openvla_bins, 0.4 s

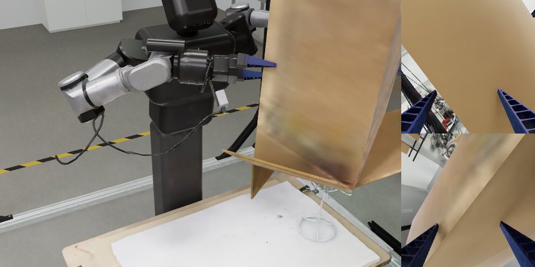R 178 -159 1250, 99 13 -5, 4 13 99, 103. L 423 -349 1587, 18 23 -96, -78 62 1, 103. Camera 1223, 0 -86 -50

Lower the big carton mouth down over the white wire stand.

128 144 138 128 129 128 255 128 145 137 128 129 128 255
